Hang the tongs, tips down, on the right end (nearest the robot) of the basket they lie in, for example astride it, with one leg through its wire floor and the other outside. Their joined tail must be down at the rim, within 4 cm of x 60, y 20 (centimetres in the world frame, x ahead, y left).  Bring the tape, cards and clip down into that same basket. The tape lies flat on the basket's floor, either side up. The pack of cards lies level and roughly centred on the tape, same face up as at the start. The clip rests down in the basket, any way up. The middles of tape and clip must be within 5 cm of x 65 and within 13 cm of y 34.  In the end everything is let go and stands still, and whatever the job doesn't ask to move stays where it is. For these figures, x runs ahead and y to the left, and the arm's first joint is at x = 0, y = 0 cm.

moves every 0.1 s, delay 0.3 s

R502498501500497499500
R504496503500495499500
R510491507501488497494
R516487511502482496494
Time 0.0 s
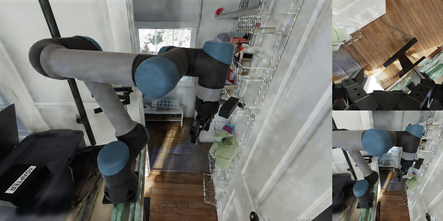C532 R531589343498600500438498422085

R524481516502473494487
R531475521503465492487
R539471525503457490481
R545468528504451489484
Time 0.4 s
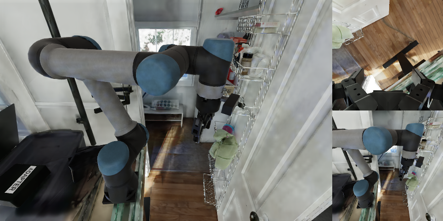C532 R533587345500600500445500417084

R550468530504447488479
R553468531504445487482
R555470532505444487480
R557471532505443487485
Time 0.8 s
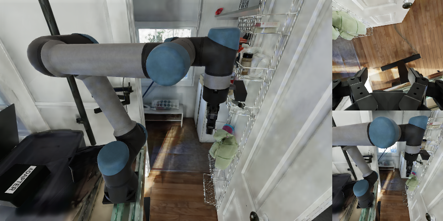C532 R542580350507600504475506403070

R558474532505443487484
R560476532505443487488
R561478532504443486487
R563480532504443486490
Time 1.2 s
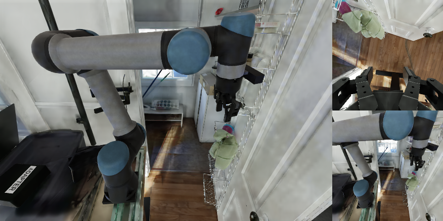C532 R557572358514598514528510404051

R561484530504445487488
R560487529504448488491
R553490525504454490491
R547493522504460491493
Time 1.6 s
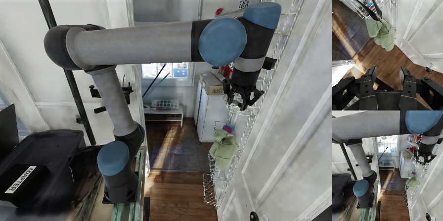C532 R570566365516596524565508424041

R536495517503470493494
R527497513502477495500
R517499509501485497500
R510500506501491498500
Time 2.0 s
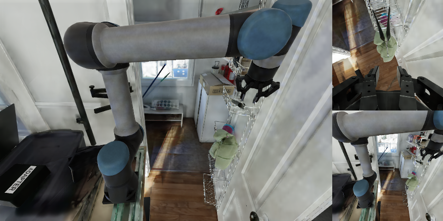C532 R584563372513593534591502459032

R505501503501495499500
R502502502
R501502501
R501502501
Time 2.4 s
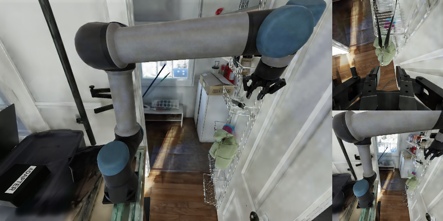C532 R588562374512593536595500470030

R500502500
hold
hold
hold
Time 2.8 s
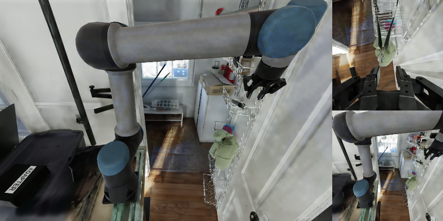C532 R588563374512592536596499471030

hold
R498506503500501501500
R495512505500502501500
R492524510500503500500
R488533515500504500500
R490538517500503500500
R493539518
R496536516
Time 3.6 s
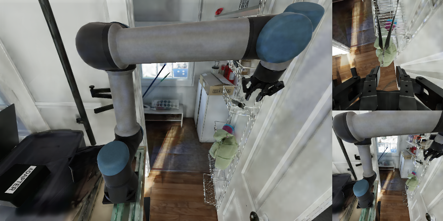C532 R588566375511592537595500470030

R499531514
R499522511
R500514507
R499509505500501500470
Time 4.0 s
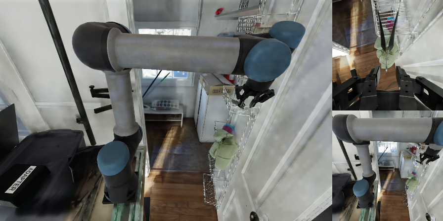C532 R586575379512592537595501468030

R499505503500501500470
R499503502500500500470
R499502501
R499501501499500500478
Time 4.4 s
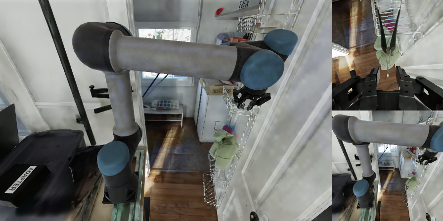C532 R586579381512592537595500467030

R499500501499500500493
R499500500499500500495
R500499500500500500495
R500499500500500500495
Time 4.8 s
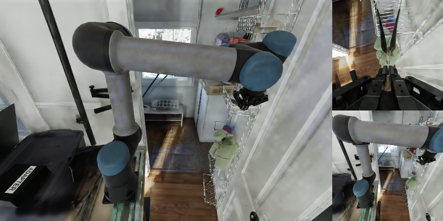C532 R586580381512592536595500467005

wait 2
R501495495501499498495
R502491490503498496495
R499479480501496490495
R495469472499495484495
R485455461493495475495
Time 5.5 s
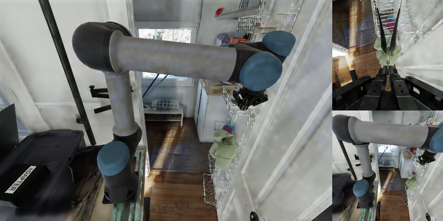C532 R586579381513592536595500468005

R476443453487495468495
R468433446480495463495
R462427442476495460495
R457422443470494462495
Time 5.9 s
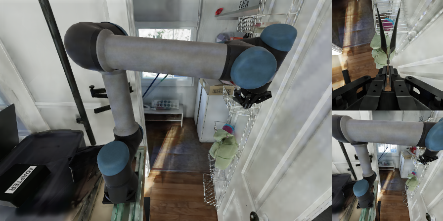C532 R585573375522591536595489471005

R454418445465493464495
R453418454461492469495
R453418462457491472495
R461424480456489476495
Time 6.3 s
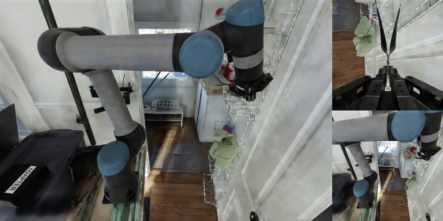C532 R577556361548585522587455481005

R468429496454487480495
R476437516454485483495
R482443531454483486495
R485448544454482488495
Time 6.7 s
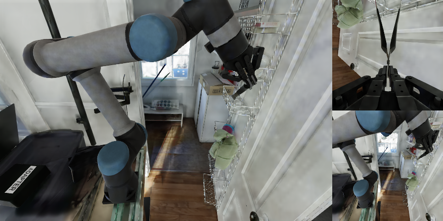C532 R566537352567574499574433507005

R487452553454481488495
R489456562454480489495
R492460569454479490495
R494464575454479491495
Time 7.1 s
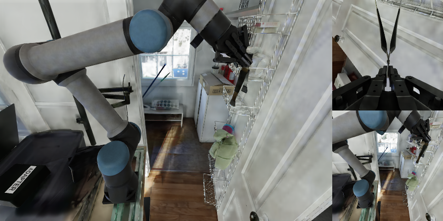C532 R561523359578560482560435547005

R496467580454479492495
R495474582454479492495
R494480584455479493495
R492488577459481494495
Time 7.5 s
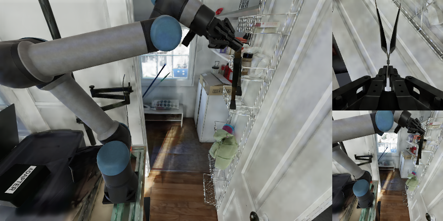C532 R559514376586544476544456578005

R491494570463483494495
R491498555471487495495
R492500542478490496495
R495502527486493498495
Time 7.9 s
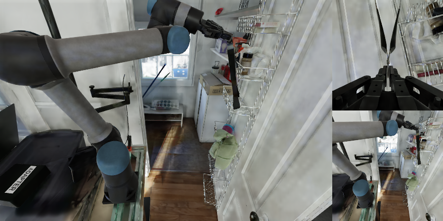C532 R557510393592532477529482594005

R497502516491496499495
R499502509495498499495
R500501505
R501501503
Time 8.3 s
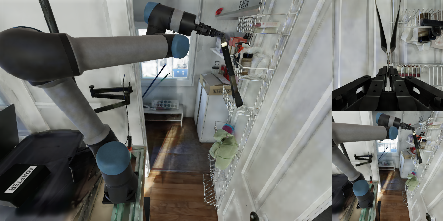C532 R555510404595524481519502598005

R501501502
hold
hold
hold
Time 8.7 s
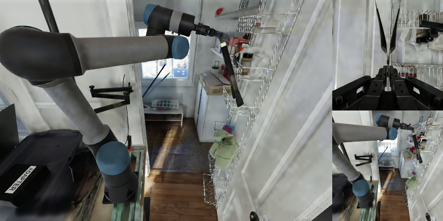C532 R555510405595523481519504598005

hold
hold
hold
R502505501
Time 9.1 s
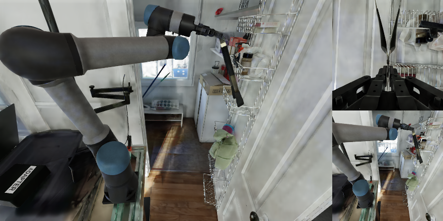C532 R555510405595523481519504598005

R504511503499501501495
R509521504
R513529504498501501495
R517536504497501500495
R519540502497502500495
R522542501497502501495
R523542499497502501495
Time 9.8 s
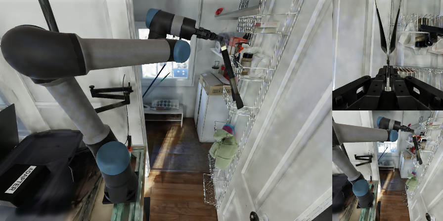C532 R557514406595523480519505598005

R524542498497502502495
R525542497497502502495
R526543496498501503495
R527544496498501503495
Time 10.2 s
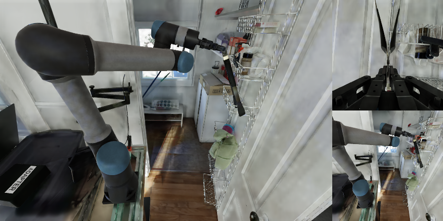C532 R562524407595523478521508598005

R529547496499501504495
R531549496500501505495
R532550496500500506495
R533551496501500507495
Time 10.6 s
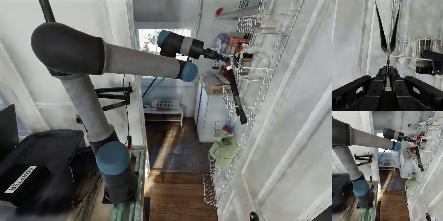C532 R569536406594525476522510597005

R534552496501500507495
R534552496502500508495
R534550495502500510495
R534548495502500512495
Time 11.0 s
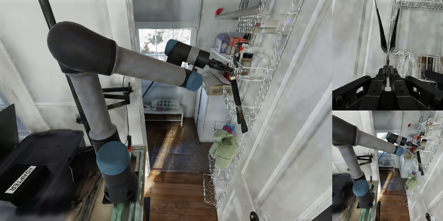C532 R575546406593529476521511597005

R533543495502500516495
R533538496502501519495
R531533497502501522495
R529529498502501524495
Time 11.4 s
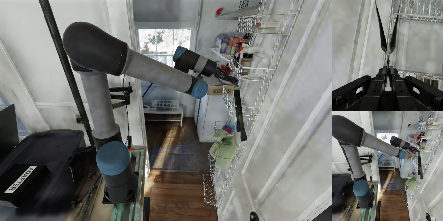C532 R583559405590537477520512597005

R525526497503501522495
R522525497503501520495
R516523496503500516495
R513522496503500512495
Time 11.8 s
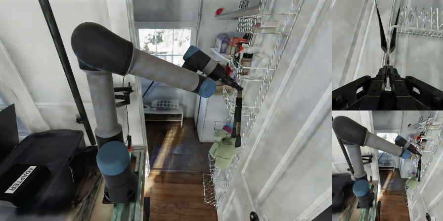C532 R591569405581554477518515597005

R509521496503500509495
R507520496503500507495
R505519496502501505495
R504517496502501504495
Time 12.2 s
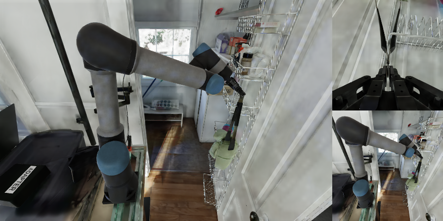C532 R595574404574564478516515598005

R503513497501501503495
R502509498
R501506499
R501503499
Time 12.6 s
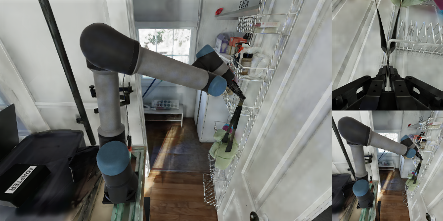C532 R596579403570568479516514598005

R501502499
hold
hold
hold
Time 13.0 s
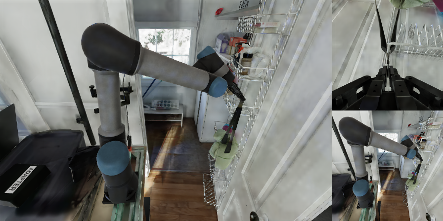C532 R596580403569569479516514598005

hold
hold
R500499500500500500521
R500498500500500500521
R500499500500500500521
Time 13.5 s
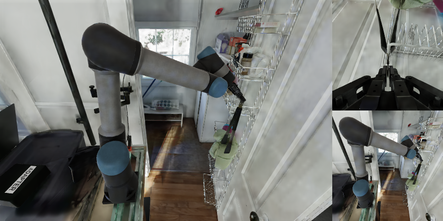C532 R596581403569569479516514598005

R500498500500500499521
R496494501500500499516
R492490503
R483481505
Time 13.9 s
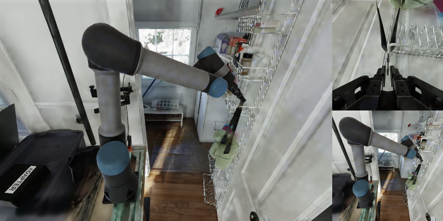C532 R596581403569569479516514598017

R474473507501499499500
R467462503502495496500
R462453498504490492500
R455441487506483486500
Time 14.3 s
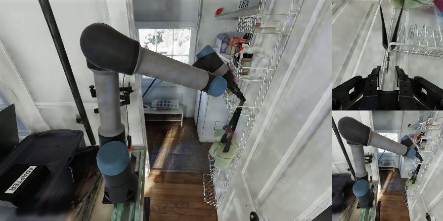C532 R594578403569569479516514598026

R449430479509476481500
R451420472510471476500
R453412469511466474500
R466407471512463473492
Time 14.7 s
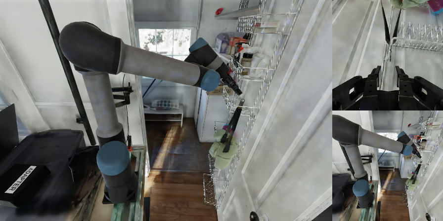C532 R585566402576564488508509599026

R477404474512461473492
R491403479511460474484
R502403481511459474484
R509404483511459475480
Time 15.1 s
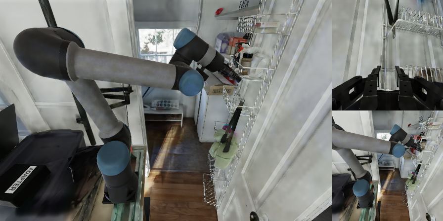C532 R577548395586550514484499599026

R513404484511459476484
R517414488510463479486
R520426492508467483490
R520444496506474487494
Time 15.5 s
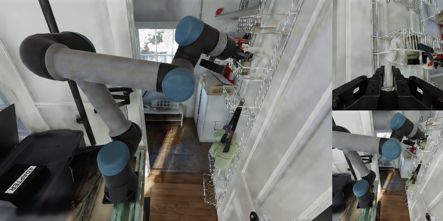C532 R578526391583529547452496588012

R519460499505480491500
R514475501503487494500
R509486501502492497500
R505493501501496498499
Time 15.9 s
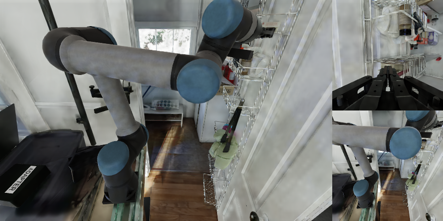C532 R582507389570513570429499571001

R503497500
R501498500
hold
hold
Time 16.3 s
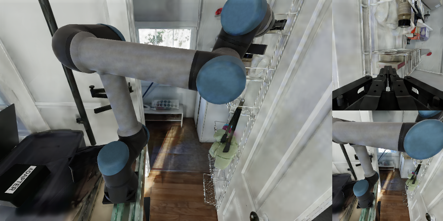C532 R585502389564509576423500564001

hold
hold
hold
R503501505500498500499
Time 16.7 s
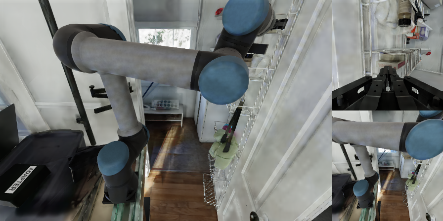C532 R585502389564508577423500564001

R507501509500496500499
R512501517500493500499
R516500523500490500499
R518500527500489500499
R520500529500488500499
R518501529500489500499
R517501528500491500499
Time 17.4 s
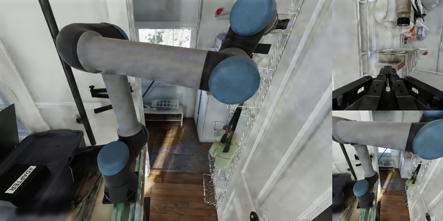C532 R588502393559508580419500559001

R515501527500492500499
R514501526500493500499
R514501525500494500499
R514500524500494500499
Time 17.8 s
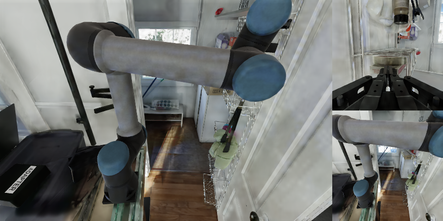C532 R592502399553508585415500553001

R515500524500494500499
R515500524500494500499
R516501524500494501499
R516501523500495501499
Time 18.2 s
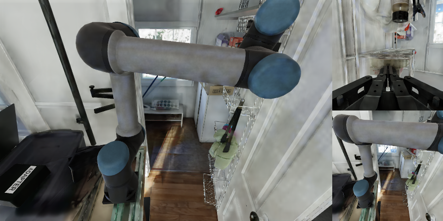C532 R596502404548508587412500548001

R515501522500495501499
R513501521500495500499
R510501516500496500499
R506501511
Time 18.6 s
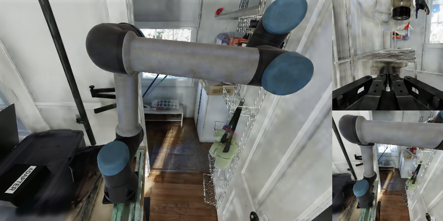C532 R599502410544508589410500544001

R501501502500499500499
R496500494500501500499
R489500481500503500499
R483499469500505500499
